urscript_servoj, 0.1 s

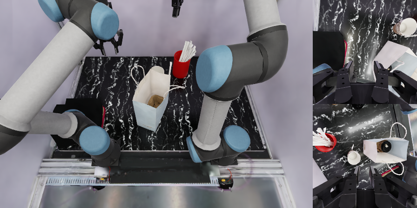R joints -169 -77 48 -49 -81 122, 445 -49 511, -24 11 -97, -89 37 26, 20. L joints -218 -115 97 -71 -90 -51, 310 230 425, -1 0 -100, 21 -98 -1, 40. Camera -263 40 941, 52 0 -86, -1 -100 0
servoj([-2.9548, -1.3428, 0.8396, -0.8510, -1.4192, 2.1306]) # right
rq_move(195) # right
servoj([-3.8083, -2.0048, 1.6951, -1.2460, -1.5741, -0.8846]) # left
rq_move(136) # left

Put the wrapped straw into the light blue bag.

servoj([-2.8579, -1.4504, 0.9783, -0.8635, -1.3671, 2.2286]) # right
servoj([-3.7627, -2.0001, 1.6829, -1.2499, -1.5732, -0.8372]) # left
